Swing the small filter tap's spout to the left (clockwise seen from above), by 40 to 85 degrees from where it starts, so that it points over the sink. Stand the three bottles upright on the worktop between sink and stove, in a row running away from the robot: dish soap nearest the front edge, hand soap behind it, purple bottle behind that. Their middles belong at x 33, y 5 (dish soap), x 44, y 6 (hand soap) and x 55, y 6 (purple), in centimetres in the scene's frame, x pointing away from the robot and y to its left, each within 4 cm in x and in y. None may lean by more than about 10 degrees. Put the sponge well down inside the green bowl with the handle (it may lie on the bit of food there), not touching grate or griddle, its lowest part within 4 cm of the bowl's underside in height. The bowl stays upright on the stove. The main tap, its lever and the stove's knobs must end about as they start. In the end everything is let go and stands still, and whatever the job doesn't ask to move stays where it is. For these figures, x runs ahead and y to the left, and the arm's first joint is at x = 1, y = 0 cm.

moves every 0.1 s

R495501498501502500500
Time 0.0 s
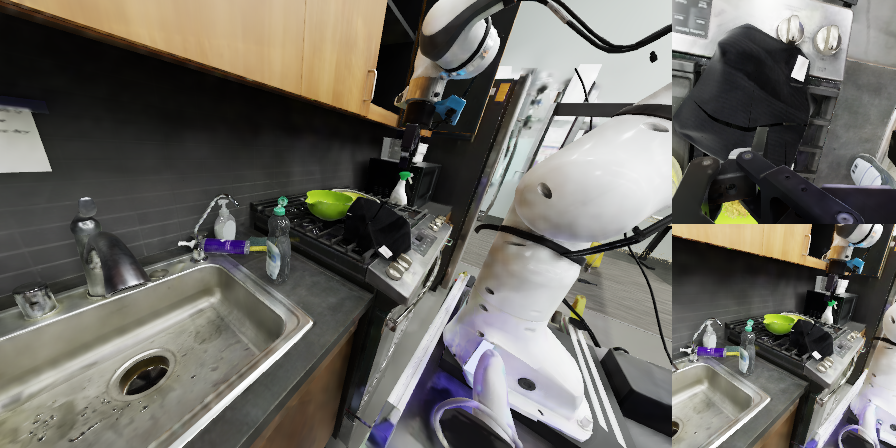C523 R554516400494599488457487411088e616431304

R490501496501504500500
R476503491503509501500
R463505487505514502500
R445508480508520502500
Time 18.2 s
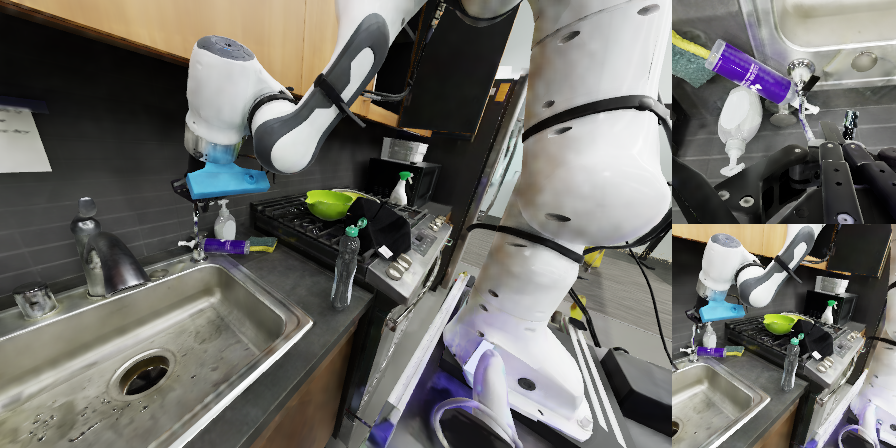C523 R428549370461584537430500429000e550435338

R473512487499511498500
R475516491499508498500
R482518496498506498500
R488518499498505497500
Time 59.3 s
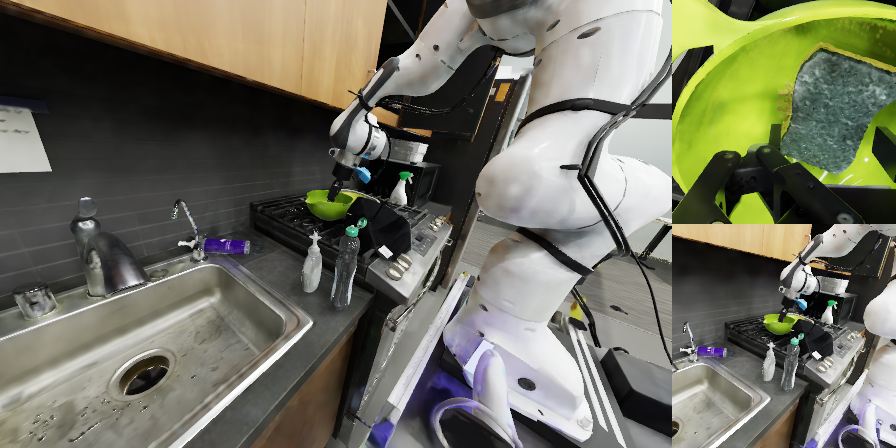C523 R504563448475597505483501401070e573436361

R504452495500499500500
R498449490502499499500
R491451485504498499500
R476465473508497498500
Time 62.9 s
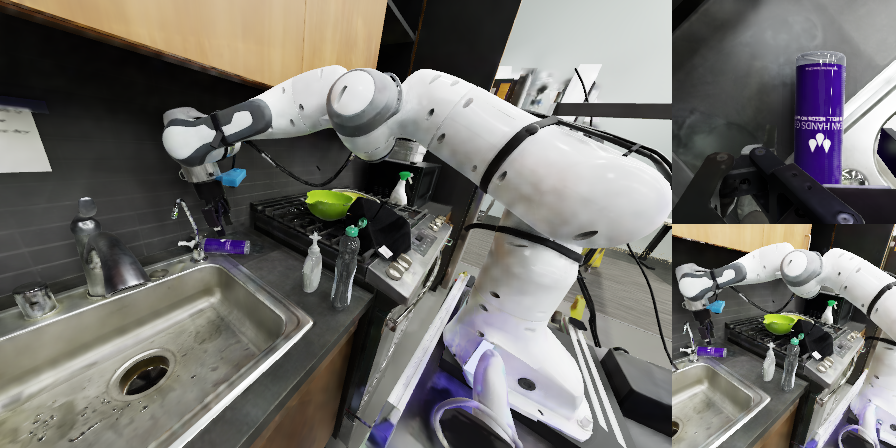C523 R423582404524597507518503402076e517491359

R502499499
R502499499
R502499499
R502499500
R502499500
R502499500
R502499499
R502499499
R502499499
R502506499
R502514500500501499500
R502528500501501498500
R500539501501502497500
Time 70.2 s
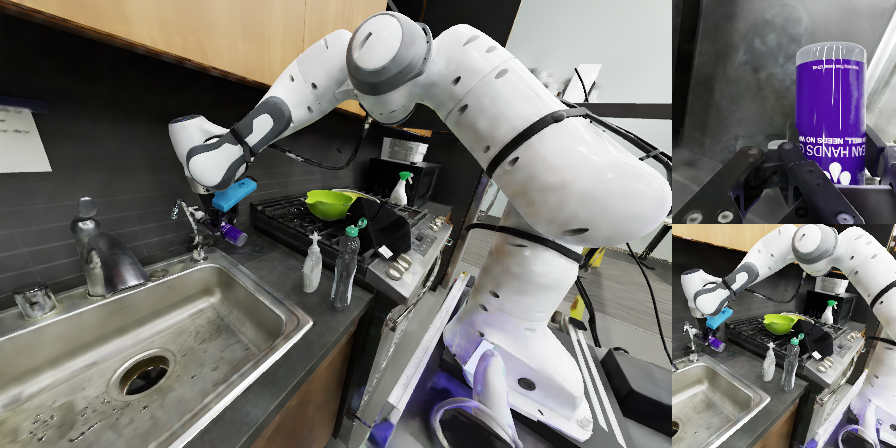C523 R423584406508596528468529410047e523473358

R584494487525537518490
R580493483525535519490
R565489485518526515490
R560484487519526517490
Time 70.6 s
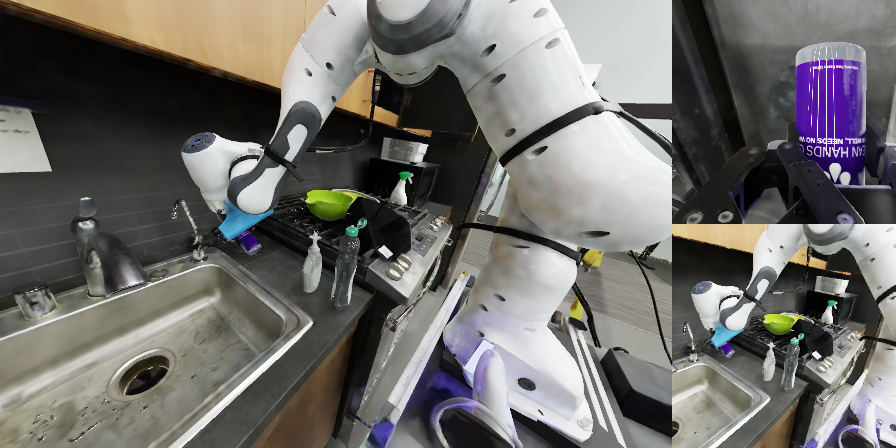C523 R439586404504586552433540438047e527458347

R556482491520526518490
R549484495516522515490
R551486493519524517490
R555485494522527519490
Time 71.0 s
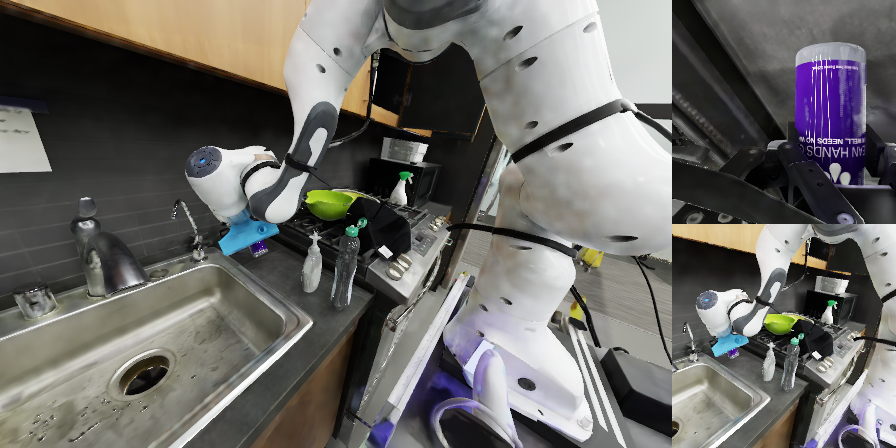C523 R447583402502575566414536463047e528453339

R560484495528531521490
R563485494530532522490
R561485493531531522490
R555488496528527519490
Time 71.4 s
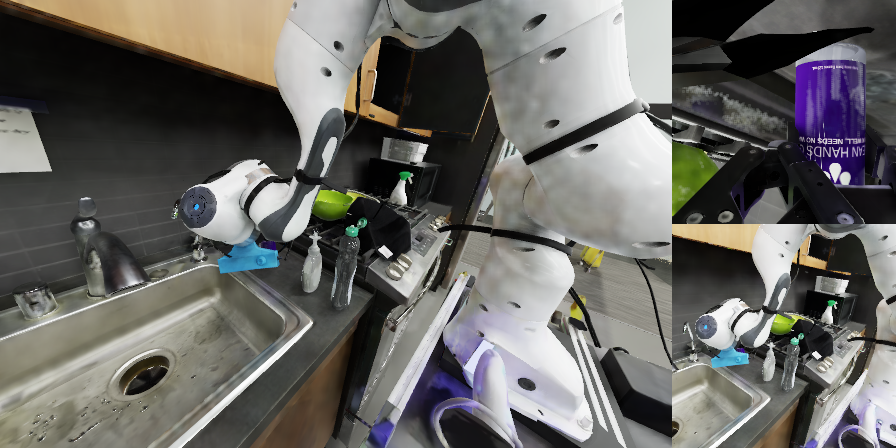C523 R458581400509557582402522496047e526452330

R550492500525524516490
R542498503521519512490
R538502505517516509490
R530507506511512505490
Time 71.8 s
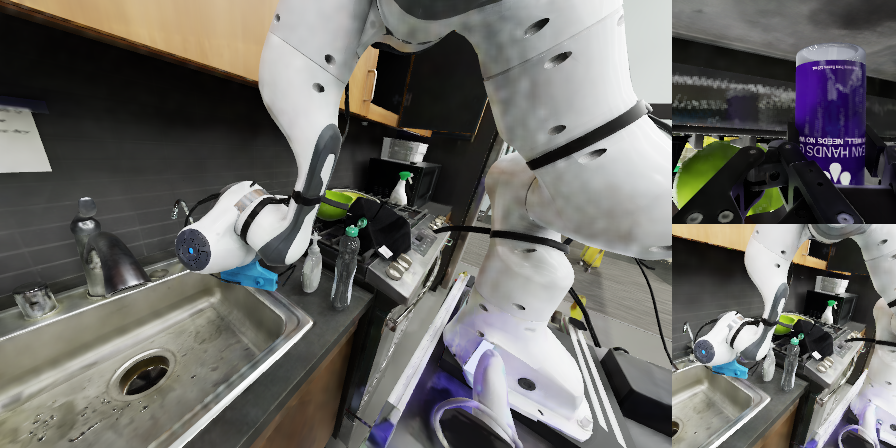C523 R467581398517540590402503517047e522456324

R524509506507509502490
R519507506504507500490
R517505505503506498490
R516502504502505498490
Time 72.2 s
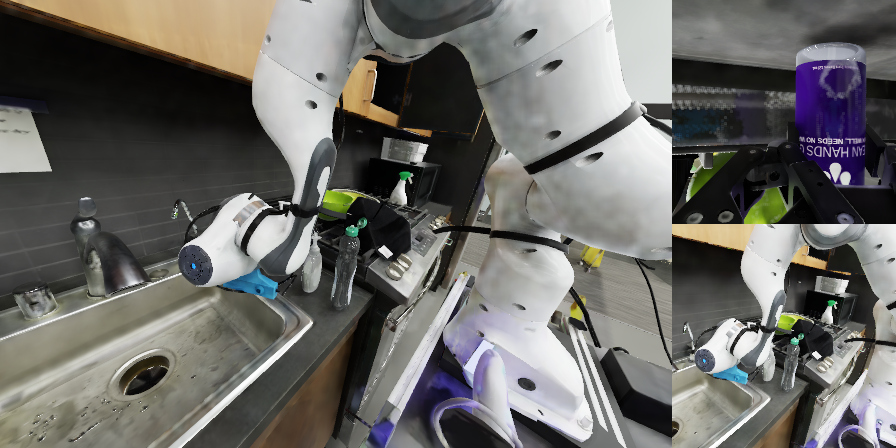C523 R469585399519537591402498521047e520460323

R516502504502505497490
R517501503501505497490e498503492
R517501503501505497490e498502491
R517499502501504497490
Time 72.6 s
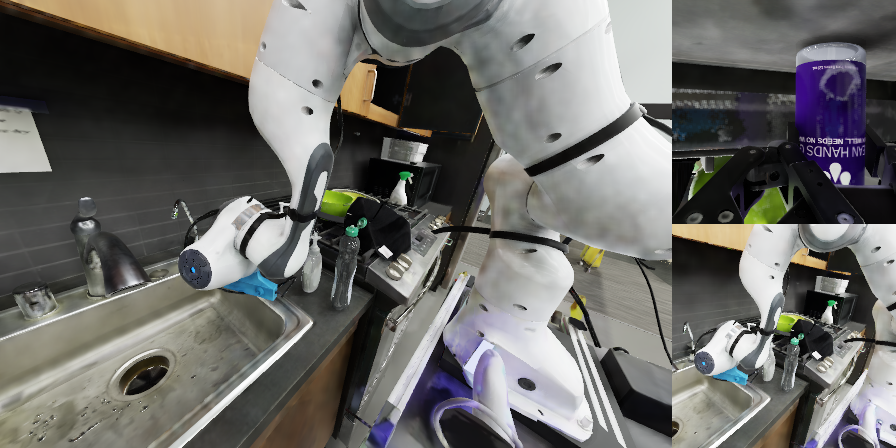C523 R469586399520536591402498522047e519462322

R515500501500504497490
R516500502499504498490
R516500503499504498490
R516500504499504498490
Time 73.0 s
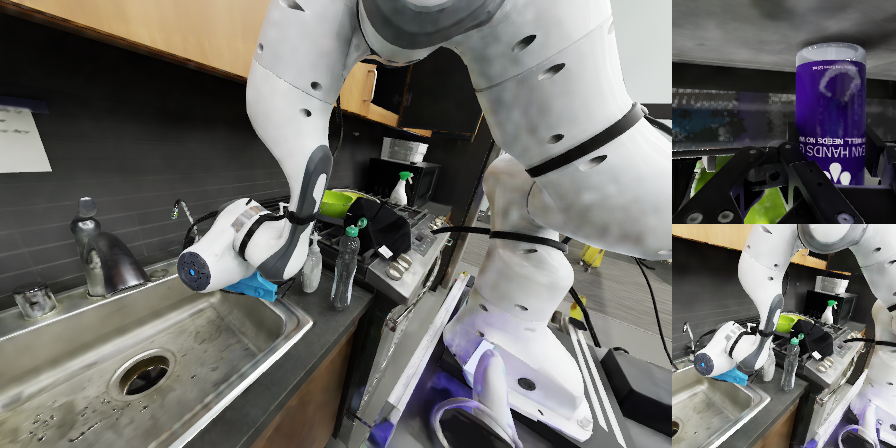C523 R470586399521535591403498523047e518462321

R515500503499503498490
R512500501499502498529
R508499499499501498529
R504499498499500498529
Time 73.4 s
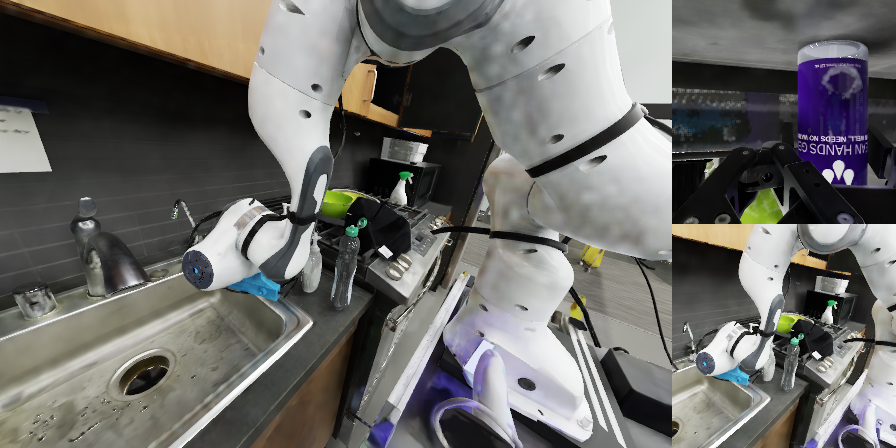C523 R472586400524535591403499526054e518462321

R502498497499499498522
R501498498499499499513
R501498498
R501498499
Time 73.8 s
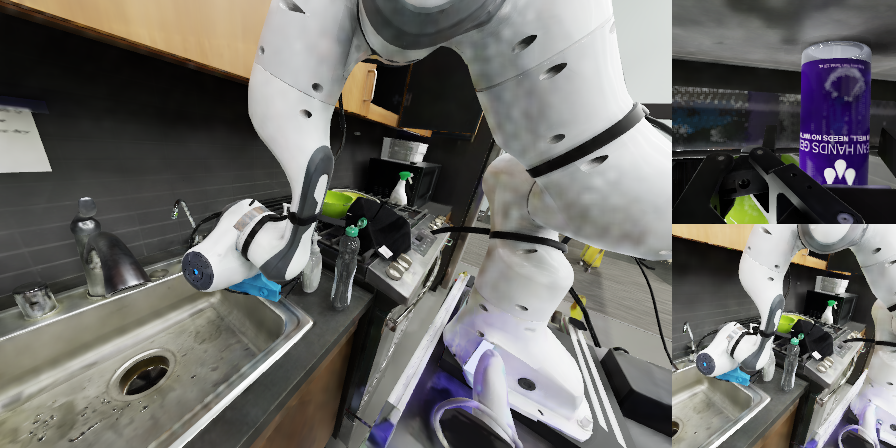C523 R473586400524535591403500525077e518462321

R501498500
hold
hold
hold
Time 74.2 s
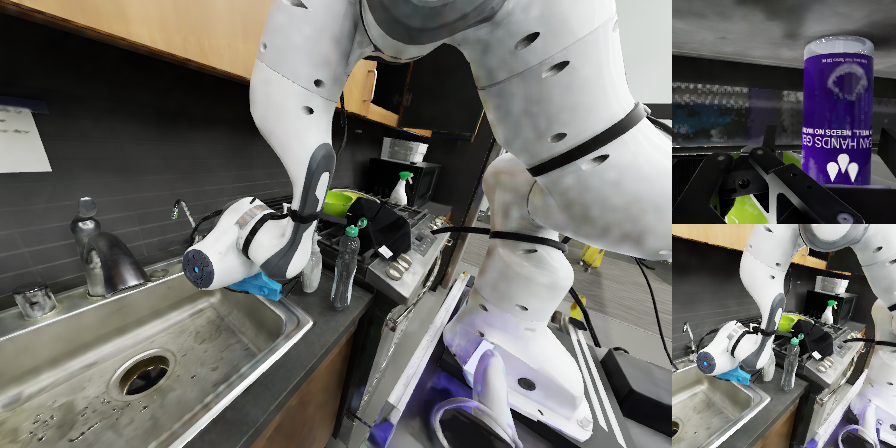C523 R473586399524535591403500525077e519461321

hold
R499502500
R498502501
R499501501
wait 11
R497498494
R496495489
